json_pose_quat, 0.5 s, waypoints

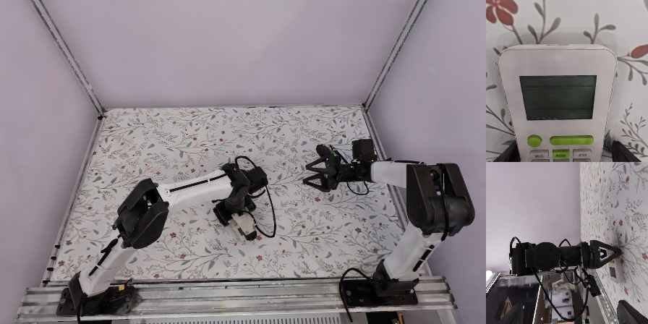R 323 -223 147, 1 100 -6, -3 -6 -100, 76. L 242 9 15, -2 1 -100, -50 86 2, 72. Camera -116 -2 889, 55 -2 -83, -3 -100 1
{"right": {"position": [0.323, -0.223, 0.147], "rotation": [0.687, -0.726, 0.017, 0.006], "gripper": 0.076}, "left": {"position": [0.242, 0.009, 0.015], "rotation": [0.010, 0.261, -0.965, -0.009], "gripper": 0.072}}

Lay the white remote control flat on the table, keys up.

{"right": {"position": [0.321, -0.223, 0.153], "rotation": [0.703, -0.711, 0.007, 0.013]}, "left": {"position": [0.243, 0.010, 0.094], "rotation": [0.009, 0.261, -0.965, -0.004], "gripper": 0.073}}
